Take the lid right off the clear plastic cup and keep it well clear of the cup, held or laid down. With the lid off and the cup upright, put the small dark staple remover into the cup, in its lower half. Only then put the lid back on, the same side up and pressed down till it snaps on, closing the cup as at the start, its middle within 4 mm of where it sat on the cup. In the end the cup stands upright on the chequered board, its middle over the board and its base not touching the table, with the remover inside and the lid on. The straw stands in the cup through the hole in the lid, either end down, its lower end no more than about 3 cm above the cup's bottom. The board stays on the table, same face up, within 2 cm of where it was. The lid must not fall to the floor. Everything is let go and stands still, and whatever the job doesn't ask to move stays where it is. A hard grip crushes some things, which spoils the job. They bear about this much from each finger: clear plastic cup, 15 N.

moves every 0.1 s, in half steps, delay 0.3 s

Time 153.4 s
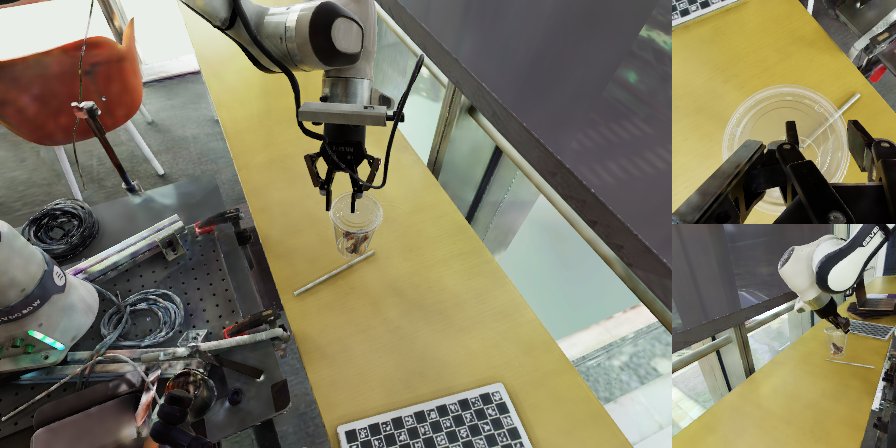C553 R508651367496576435402508516043e430531355

R518498423501518497490
R519498420501518497490
R517498428501516497490
R519498425501516497490
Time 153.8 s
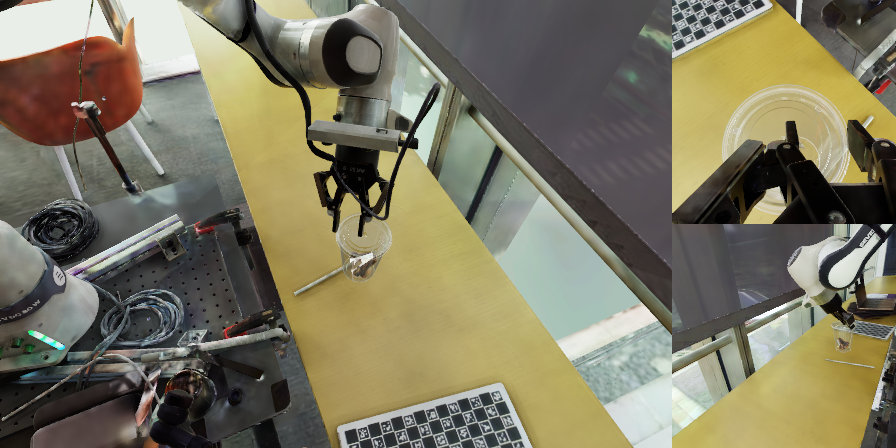C553 R511651355490576436404509526043e431530351

R522498421502518499490
R520498429502516499490
R524498424502516499490
R530498423502516499490
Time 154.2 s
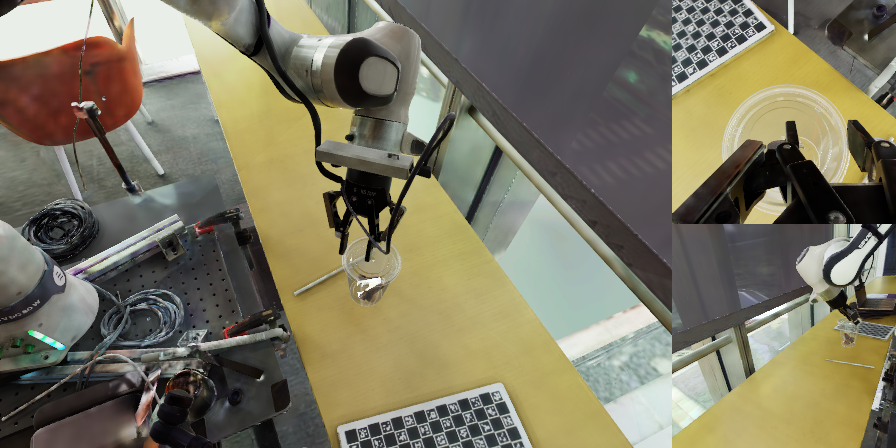C553 R514650343485576437407510535043e433530348

R530498430502514499490
R535500427500516500490
R537504423500518500490
R535506431501516502490
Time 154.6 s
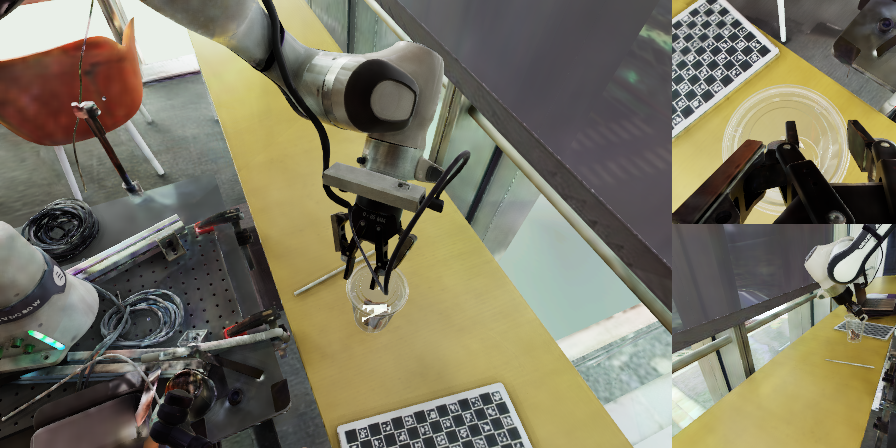C553 R516650330479576439411511544043e434531344

R536510426499516503490
R538510420499516503490
R536508429499516503490
R535506424498516504490
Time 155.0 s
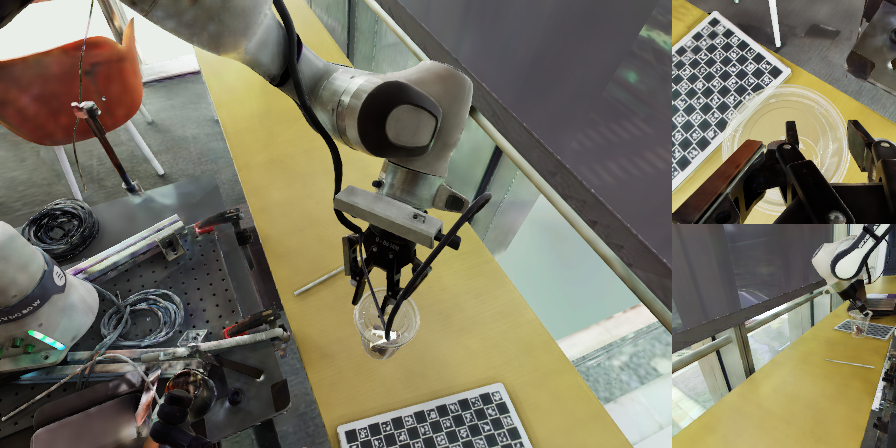C553 R519649318475577442415511552043e437532340

R538506420498518504490
R534504430498516504490
R534504425498518504490
R533504421497518507490
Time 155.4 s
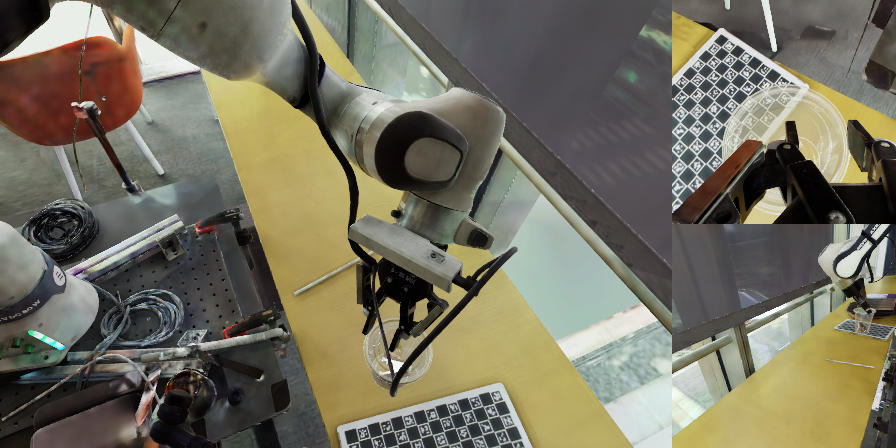C553 R522650306470578445420511559043e440534337

R530502427497518507490
R531512429497518507490
R530520434497516507490
R528524443497514507490
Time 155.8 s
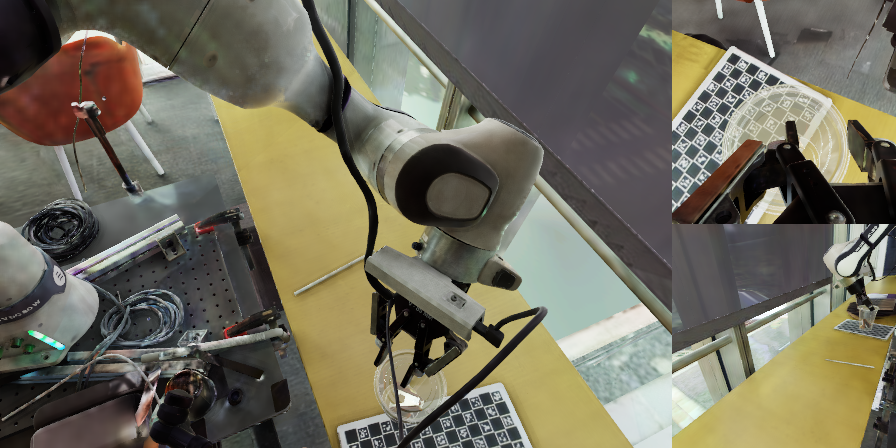C553 R526650294466578448426512566043e444538333

R524532462497510507490
R520536478499508506490
R514536492499506506490
R512532497496504505490
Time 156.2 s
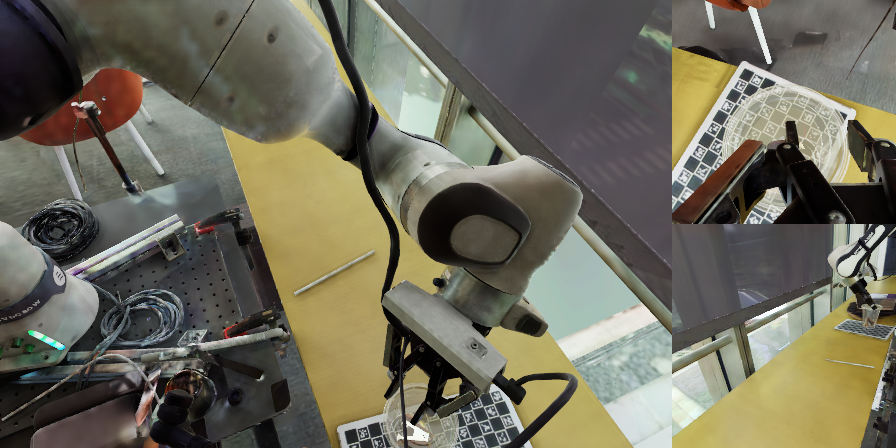C553 R528652284462578451431512572043e448543329

R511522498496504505490
R509516499
R509514499
R506514499
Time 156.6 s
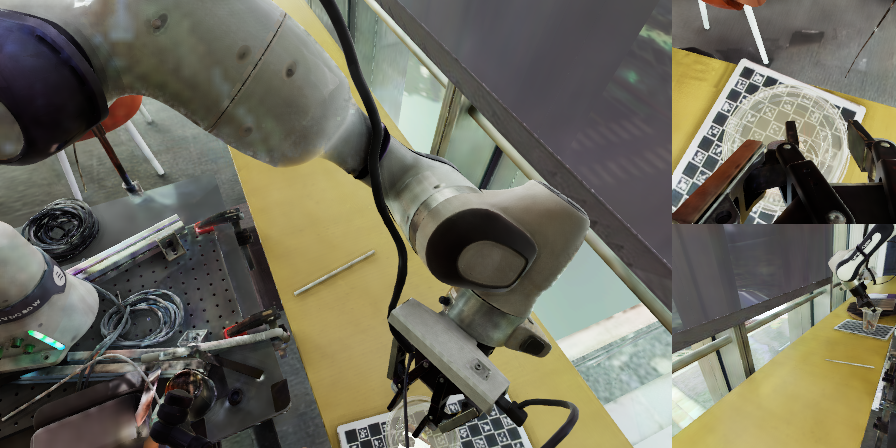C553 R529657282460578452433511574043e451547328

R506516499
R506518499
R506518499
R508516497
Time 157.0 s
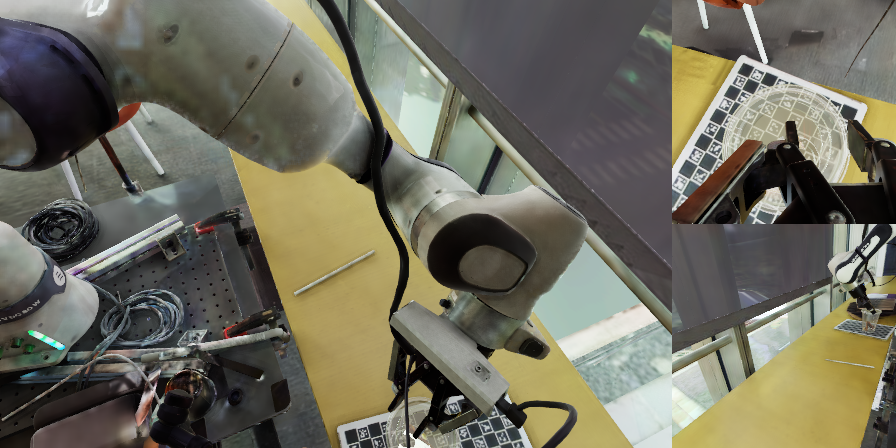C553 R530659282459578452433510574043e452549328

R509512499
R509512499
R509512499
R509510499
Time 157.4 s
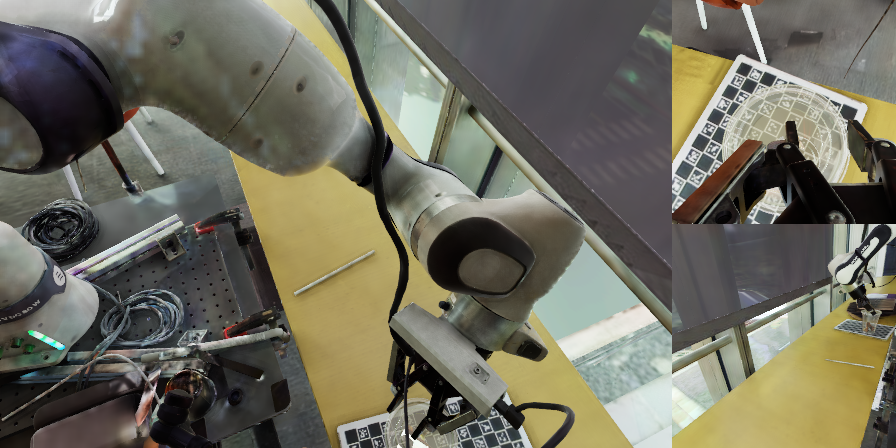C553 R529660282459578452433510574043e453550328

R506510499
R504510500498502501514
R503510501498500501510
R500510500498500501510
R498508501
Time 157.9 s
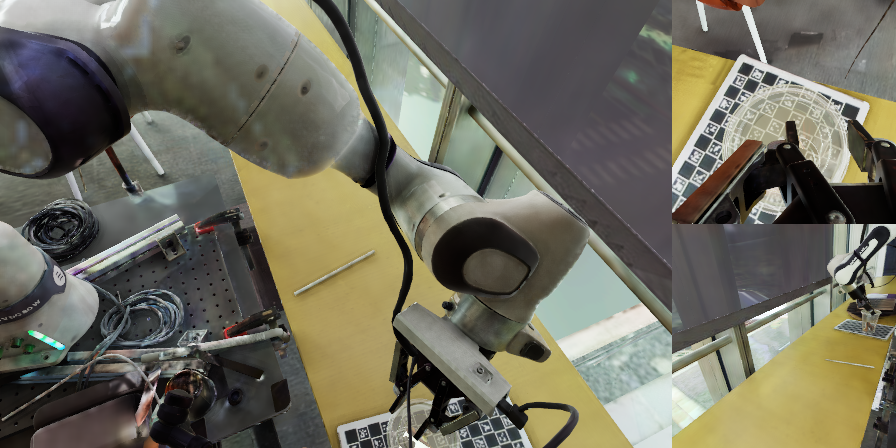C553 R530660282458577452434510574043e453551328

hold
hold
hold
hold
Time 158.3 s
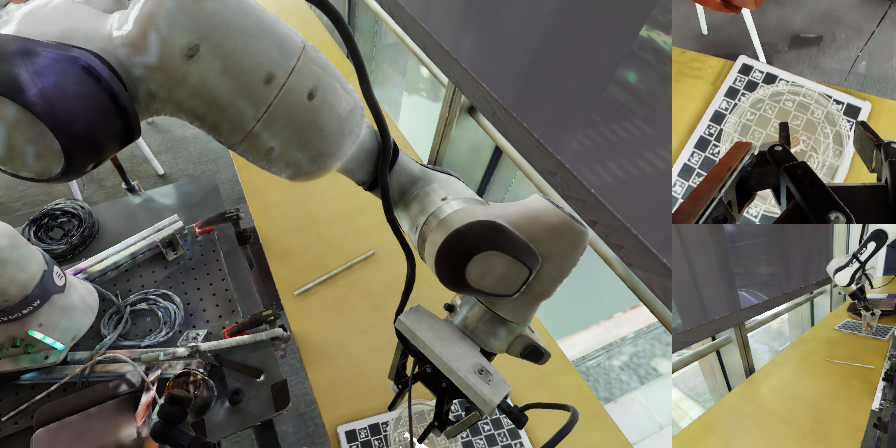C553 R530661282457576451434511574053e454553329

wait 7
R498492501
R498484501
R498468501
R498454501
R498428504
R496404505501502502500
R482412532503504505500
R473430559503506508500
R470454570503504508500
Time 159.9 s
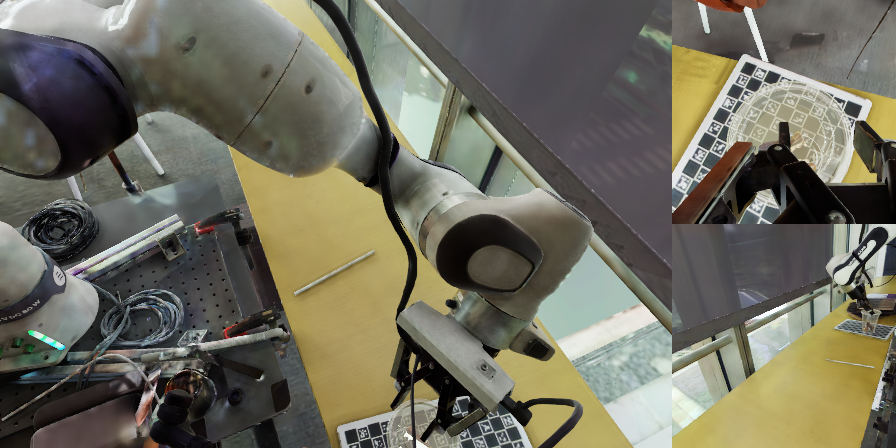C553 R531658282458577451434512574053e454552329

R465480580503506508500
R461496585500508507500
R457504586500510507500
R463498563499508506500
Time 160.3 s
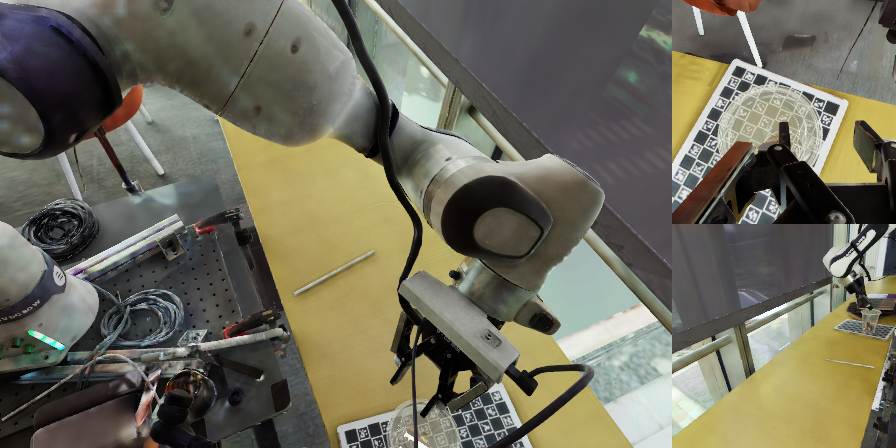C553 R530651290457577453435509575053e452548331

R465498562499508506473
R464500564499510506473
R462504575499510506476
R469498559498508504486
